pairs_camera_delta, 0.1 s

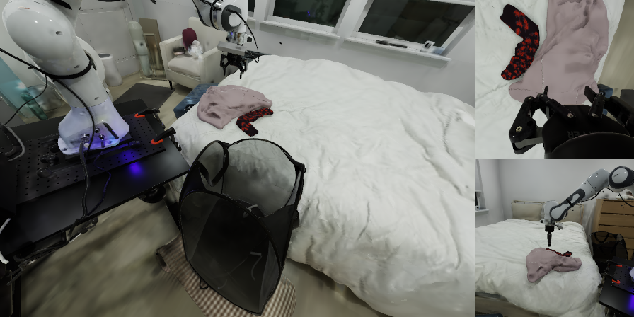R -28 -467 949, -9 67 74, -95 -28 13, 87. Camera 637, 9 -67 -74

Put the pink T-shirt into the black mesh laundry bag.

position x=-5 y=+26 z=+23 rotation rx=+0.0 ry=+0.0 rz=+0.0
